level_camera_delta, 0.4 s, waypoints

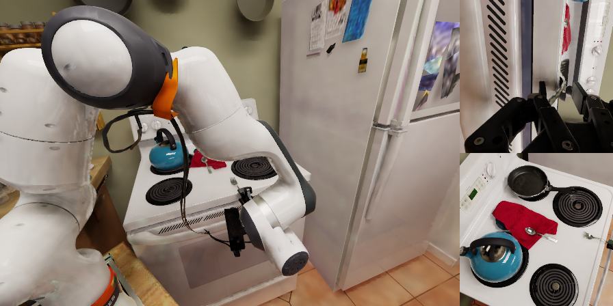R 5 455 576, -29 18 94, -5 -98 17, 36. Camera 462, -4 43 90, 100 9 0

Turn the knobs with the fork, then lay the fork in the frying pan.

R501501499500499500464
